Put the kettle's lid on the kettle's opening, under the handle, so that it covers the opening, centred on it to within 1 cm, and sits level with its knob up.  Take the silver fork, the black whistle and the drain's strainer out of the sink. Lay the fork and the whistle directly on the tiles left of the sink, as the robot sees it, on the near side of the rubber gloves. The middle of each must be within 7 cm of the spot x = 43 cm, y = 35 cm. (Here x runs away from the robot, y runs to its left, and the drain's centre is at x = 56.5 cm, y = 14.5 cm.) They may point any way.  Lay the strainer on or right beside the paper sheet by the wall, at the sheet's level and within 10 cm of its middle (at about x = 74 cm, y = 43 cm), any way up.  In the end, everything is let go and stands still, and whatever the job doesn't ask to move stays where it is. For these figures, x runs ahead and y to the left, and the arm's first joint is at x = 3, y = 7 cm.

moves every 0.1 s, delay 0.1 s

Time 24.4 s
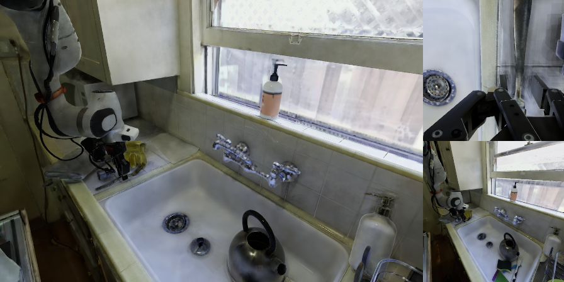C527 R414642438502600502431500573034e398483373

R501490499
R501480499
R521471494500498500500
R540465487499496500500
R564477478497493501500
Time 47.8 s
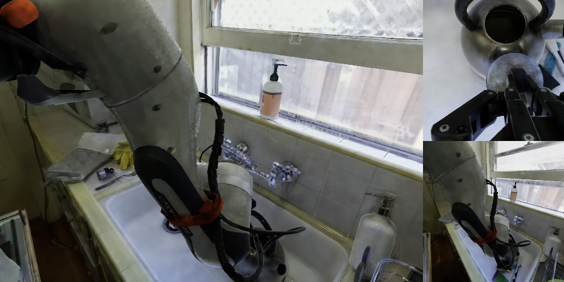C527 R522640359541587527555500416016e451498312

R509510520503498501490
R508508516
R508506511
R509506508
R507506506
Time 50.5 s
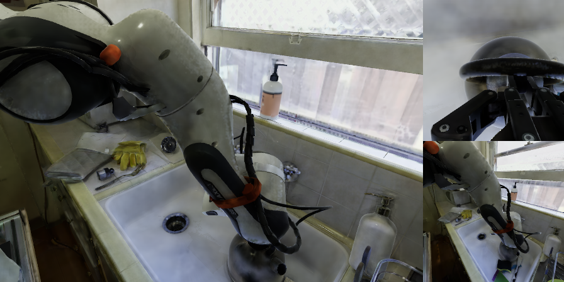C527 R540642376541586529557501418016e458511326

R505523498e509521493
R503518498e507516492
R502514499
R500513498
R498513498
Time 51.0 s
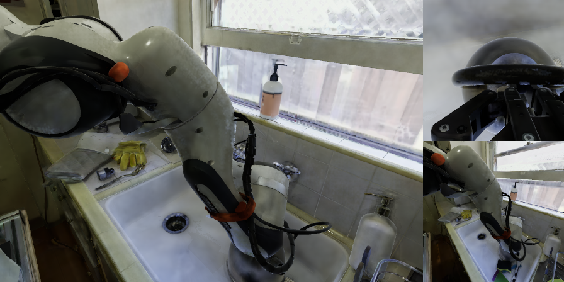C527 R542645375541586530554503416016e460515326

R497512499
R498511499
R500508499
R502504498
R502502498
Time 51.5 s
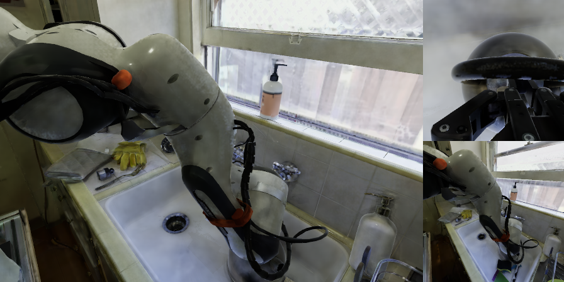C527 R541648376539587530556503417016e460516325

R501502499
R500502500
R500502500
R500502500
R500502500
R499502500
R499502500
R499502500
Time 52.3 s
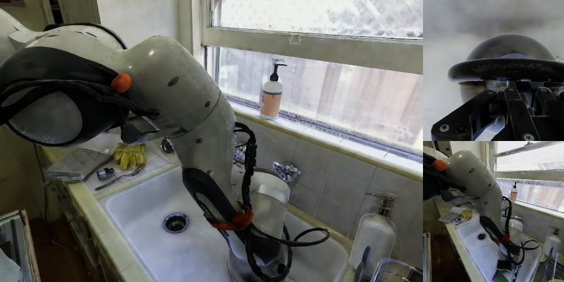C527 R541648375540587530556503417016e461517325

R499502500
R499502500
R499502500500500500519
R499502500500500500519
R499502500500500500519
R502498501500500499510
R505492501
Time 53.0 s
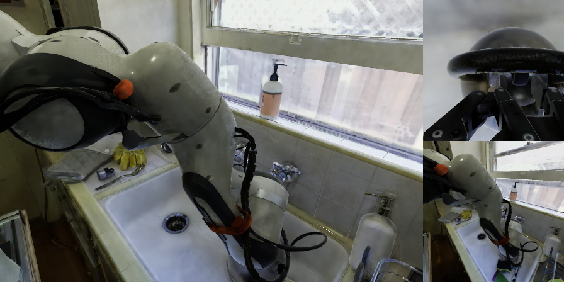C527 R540650375538587530556504417035e461518325

R505492501
R503493500
R502495499
R500495499
R500496498
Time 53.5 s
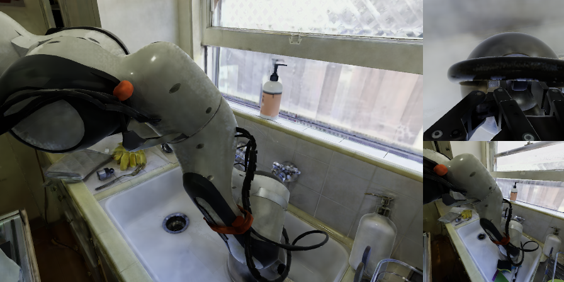C527 R541649376539587531556504417035e461518324

R499496498
R498498499
R491495495
R484493491
R472485483
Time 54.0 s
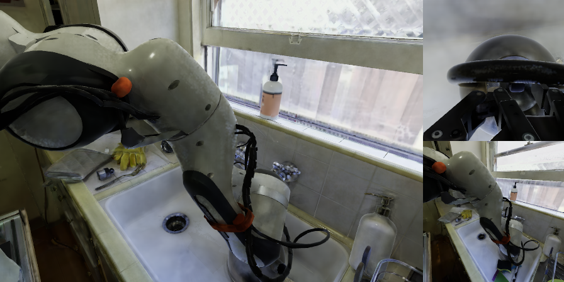C527 R541648375540586531557503418035e460515322

R463477476
R456464470
R452453467
R454449468
R456449470
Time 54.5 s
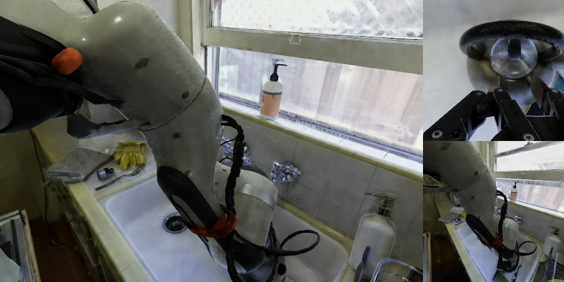C527 R529637367539586532557505418035e454503313

R465460477
R473471483
R483484490
R490492496e489489495
R496497499e495495495
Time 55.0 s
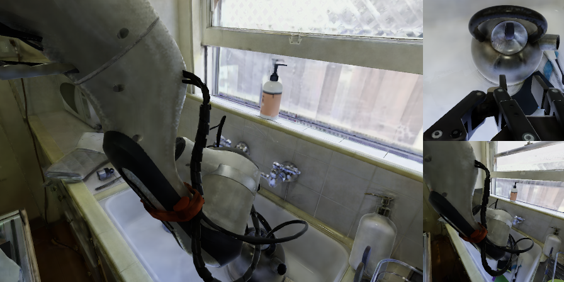C527 R520626361539587531558503418035e445491307

hold
R500500498
R501499498
R502498499
R502498500
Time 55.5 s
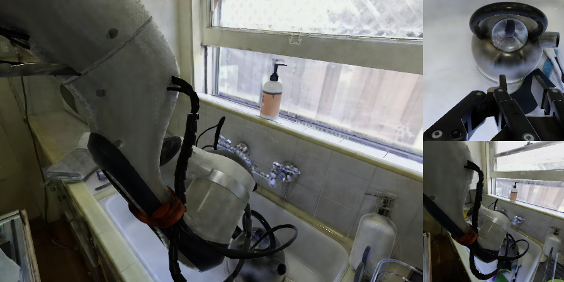C527 R519626360540587530557503418035e444490306

hold
hold
hold
hold
hold
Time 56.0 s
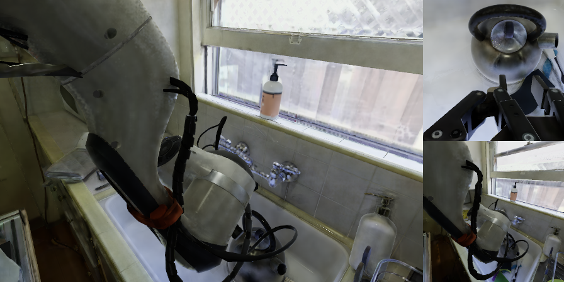C527 R520625360540587530556503417035e445491307

R505508504
R510516508
R523533517
R534551526
R539556530
R539556531
R535548527502498502500
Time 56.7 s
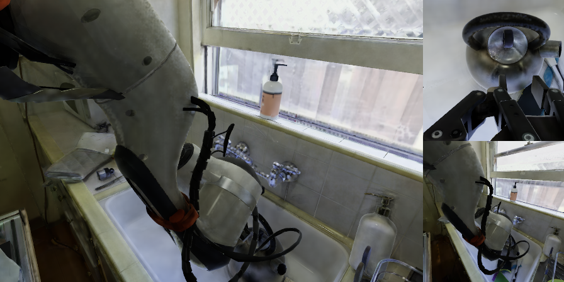C527 R528635366541586529555501416035e451498311

R532539522
R529531519501498502500
R527526519501497502500
R523522519502497502500
R520521519502496502500
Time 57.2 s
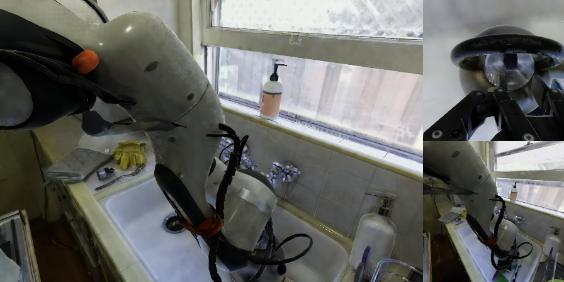C527 R537643371542586527554500416035e457508318

R512519515502497503500
R506517510502497503500
R502515508502497503500
R499512506502497503500
R498512505502497503500
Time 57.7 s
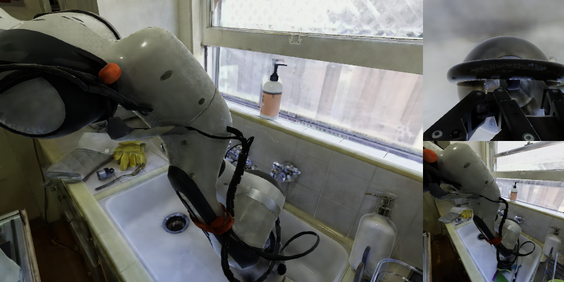C527 R542645374543586528555501416035e460514323

R498511505501497503500
R499510504501498502500
R500508504
R500504504
hold
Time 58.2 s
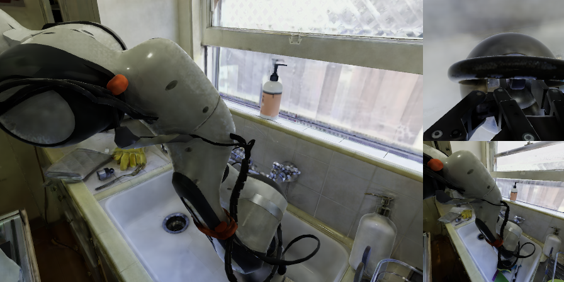C527 R541649376540587530556503417035e461516323

R500498500
R500497499
R500497499
R499498499
R499498499
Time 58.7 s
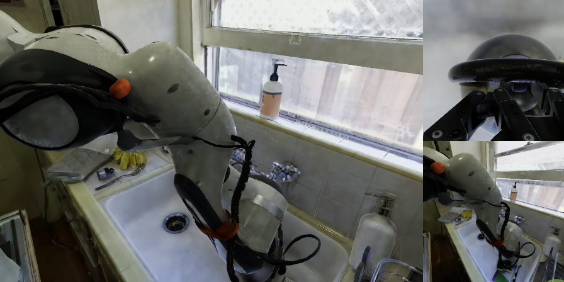C527 R541649376540587531557503418035e461517324

R499498499
R499498499
R499498499
R499498499
R499498499500501500465
R499498499500501500465
R499498500500500500469
R498498500500500500479
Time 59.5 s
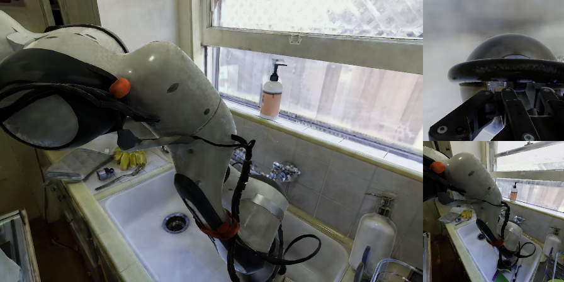C527 R541649376540587531556503418018e461517324

R498499499500500500485
R498499499500500500485
R499499499500500500485
hold
hold
hold
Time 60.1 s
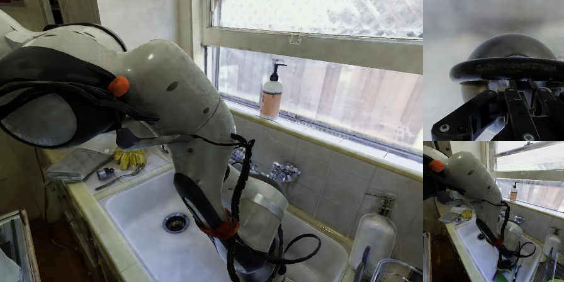C527 R541648376540587531557503418015e461517323

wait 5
R501497501
R502494501
R502496501
R501499501
R500503501
R499506501
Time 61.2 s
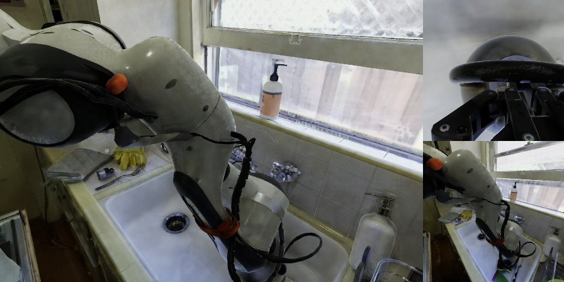C527 R541647375540586531556503418015e460516323

R500506501
R500505501
R501505501
R501505501
R502505501
R502505501
R502505501
R502504501
R502504501
R503503501
R503503501
R502503501
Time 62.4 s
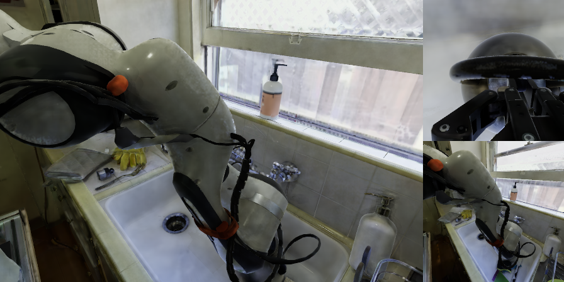C527 R541648375540587530556503417015e461516323

R502502502
R501502501
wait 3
R501500500
R502499501
R502500501
R501502501
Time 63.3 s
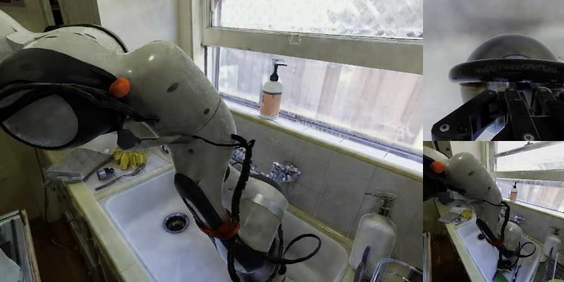C527 R542648376540586530557503418015e461517324

R501502501
hold
hold
hold
hold
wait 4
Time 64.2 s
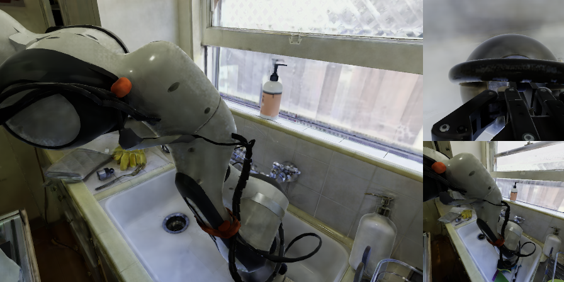C527 R542649376540586530557502418015e461518322

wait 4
R499499500502501498490
R499496500504501495490
R499497499505500494490
R497498497504500494490
R496500496503500496490
R496501496
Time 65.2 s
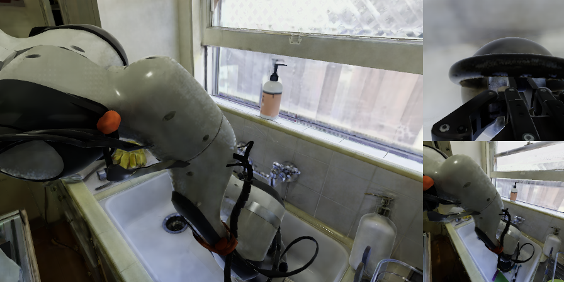C527 R543649377544583535557505418015e462520315

R496500496
R496500496498500498490
R496499496497500498490
R496499496497500498490
R496499496497500498490
R496499496497500498490
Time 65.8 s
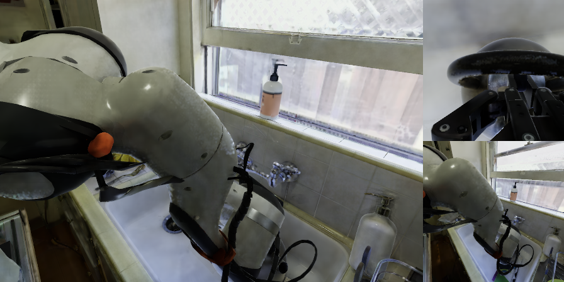C527 R543649377544582536556506417015e462521311

R495499496497500498490
R495499496498499498490
R495499496498499498490
R495499496
R495499496
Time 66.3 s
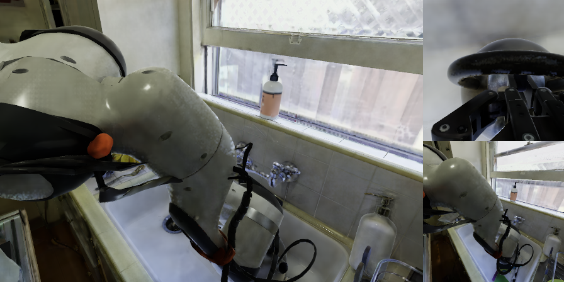C527 R543649377545582536556505418015e462521311

R495499496
R495499496
R495499496
R496499496
R497499497
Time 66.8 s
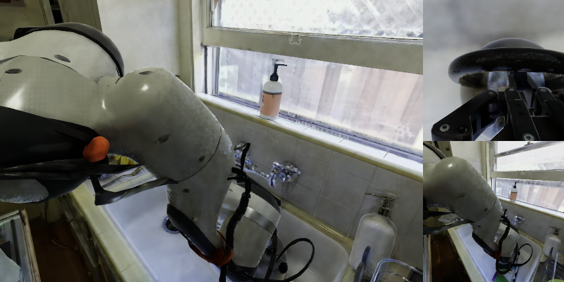C527 R543649377546581535557503418015e461520310

R498499497
R498499498
hold
hold
hold
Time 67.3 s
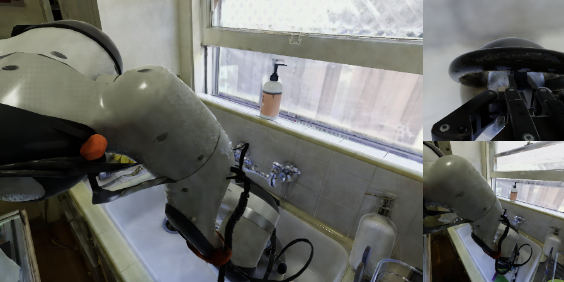C527 R542649376546582535557503418015e461520309

hold
hold
R501499500500501500519
R501499500500501500519
R501499500500501500519
R504496504500500500510
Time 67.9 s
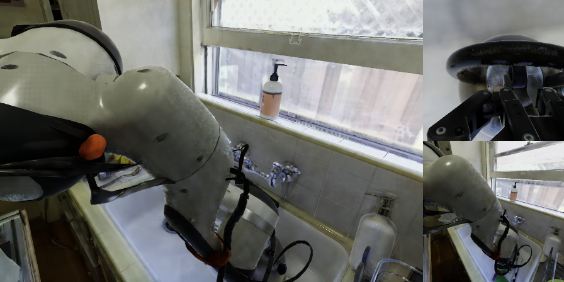C527 R541650375545582534557503418029e461520309

R505494507
R505494507
R504495506
R504498504
R503500501
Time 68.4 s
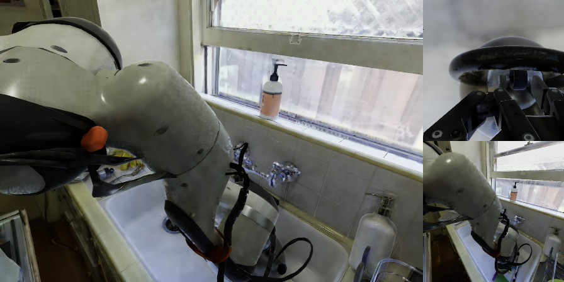C527 R541649376546582534557502418035e461519310

R502501500
hold
hold
R493498497
R486495493
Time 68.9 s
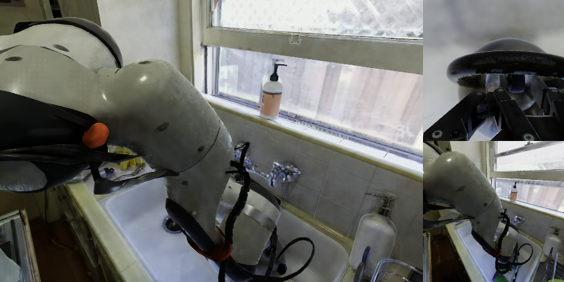C527 R542648376546582534557502418035e461518310

R474486485
R463477477
R456462470e469455453
R453450465e460444453
R454446466497501497500
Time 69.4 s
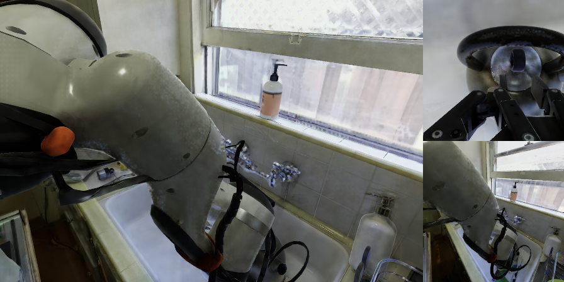C527 R533642370543582537556508418035e456512302

R455447468496500497500
R463459475495499496500
R470469481494499496500
R480482488494499496500
R488490493495499496500
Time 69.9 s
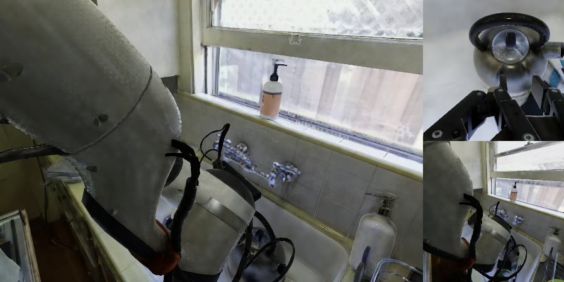C527 R523628363543582537556508417035e446499293

R494494496496499496500e490491496
R497496497497499496500
R498496497497500496500
R499497496497500496500
R498497497497499497500
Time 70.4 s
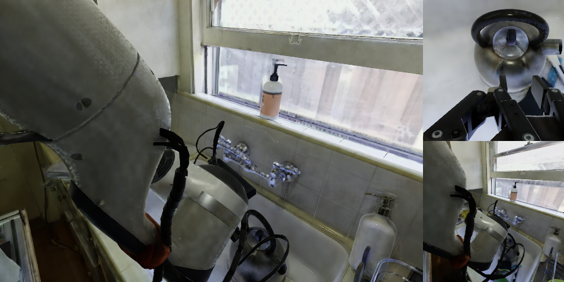C527 R521627362545582535555506417035e444496292

R499497497498499498500
R500498498
R501498499
hold
hold
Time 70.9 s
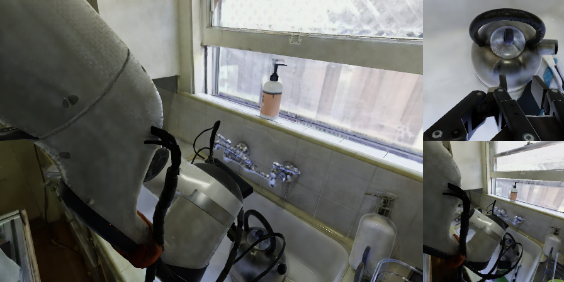C527 R520626361546582534556503417035e443495291

hold
hold
hold
hold
hold
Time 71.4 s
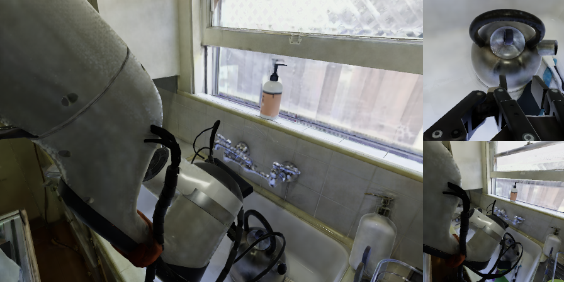C527 R520626361546582534556503417035e443495291

hold
hold
hold
hold
hold
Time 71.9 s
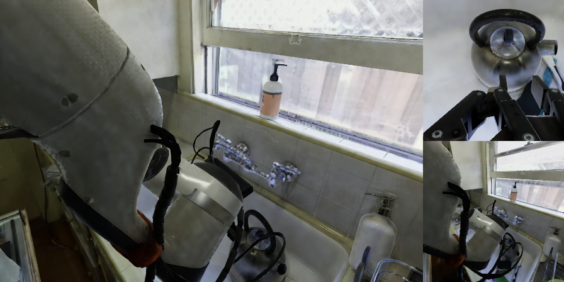C527 R520626361546582534556503417035e443495291

hold
hold
hold
hold
hold
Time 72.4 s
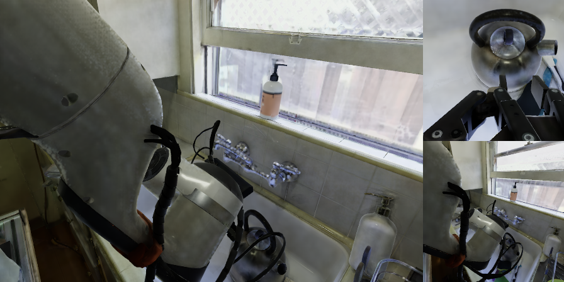C527 R520626361546582534556503417035e443495291

done
